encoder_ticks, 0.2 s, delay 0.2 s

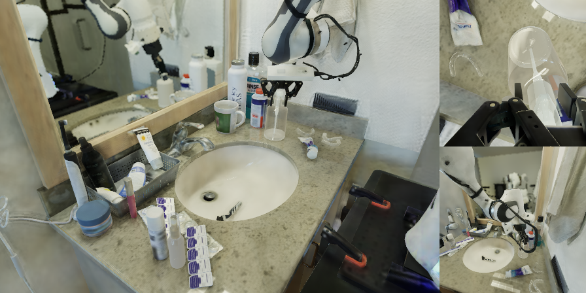R joints 3 21 -29 -126 6 157 26, 539 -290 135, 13 -20 -97, 83 56 0, 46. Camera 112 575 504, 54 -68 -50, -78 -62 0
2083,2291,1713,616,2112,3831,2343,46

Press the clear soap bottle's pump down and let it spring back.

2085,2283,1709,615,2108,3824,2343,46
